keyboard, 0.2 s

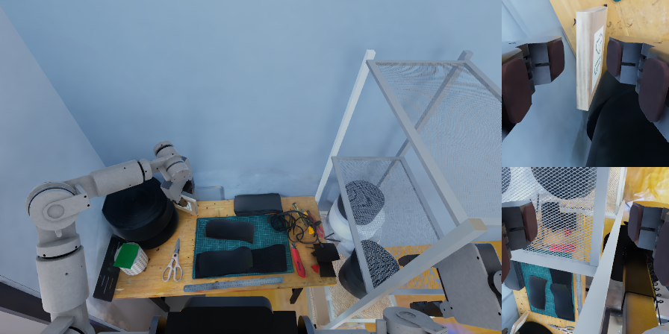R 465 778 221, -1 96 27, 2 27 -96, 101. L -299 1052 691, -3 97 22, -39 19 -90, 56. Camera 1195, 1 77 64, 100 -1 0

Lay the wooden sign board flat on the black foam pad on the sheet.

L> a1 f8 w2 x1
